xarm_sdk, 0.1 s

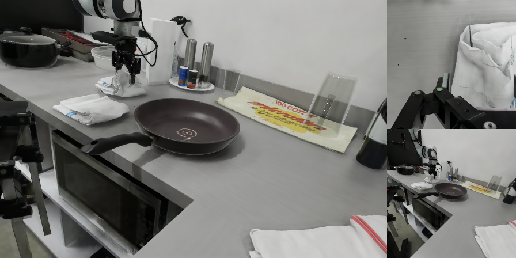R 487 421 61, 0 -1 -100, -47 88 -1, 76. Camera 302 -526 343, 43 79 -43, 90 -41 14
arm.set_servo_cartesian([487.4, 420.5, 60.9, -179.7, -0.5, -152.0])
arm.set_gripper_position(729)

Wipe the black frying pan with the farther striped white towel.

arm.set_servo_cartesian([486.4, 425.4, 65.9, -180.3, -0.4, -152.0])
arm.set_gripper_position(850)
